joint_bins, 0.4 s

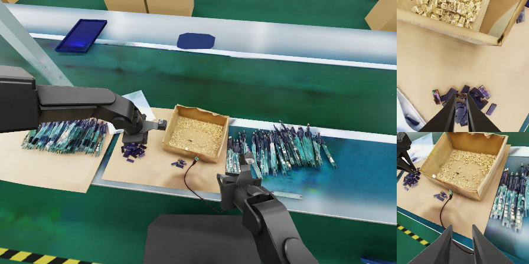R joints 22 12 35 -121 -12 -23 43, 352 -44 130, 64 37 -67, 24 -93 -28, 26. L joints 63 -39 -109 78 48 -30 -39, 501 223 51, -1 -10 -99, -100 -7 2, 13. Torso joints 27. Base. Camera 218 27 620, 49 0 -87, 2 -100 0

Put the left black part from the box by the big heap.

128 128 128 128 128 128 128 68 121 131 131 117 121 127 137 27 128 128 128 128
